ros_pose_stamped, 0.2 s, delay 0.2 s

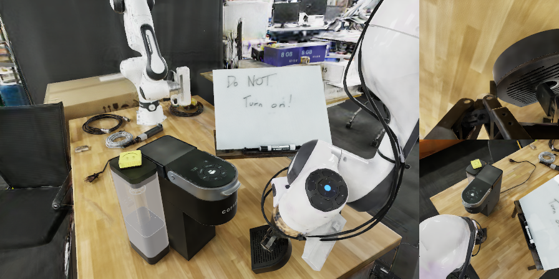R 451 -71 88, 40 -31 -86, 1 94 -33, 50. Camera 217 403 669, 61 -63 -48, -73 -68 -4
pose: {position: {x: 0.4510, y: -0.0709, z: 0.0878}, orientation: {x: -0.029, y: 0.965, z: -0.165, w: 0.203}}
gripper: {position: 0.0502}

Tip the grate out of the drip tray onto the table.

pose: {position: {x: 0.4436, y: -0.1081, z: 0.1139}, orientation: {x: -0.151, y: 0.940, z: -0.287, w: 0.108}}
gripper: {position: 0.0111}
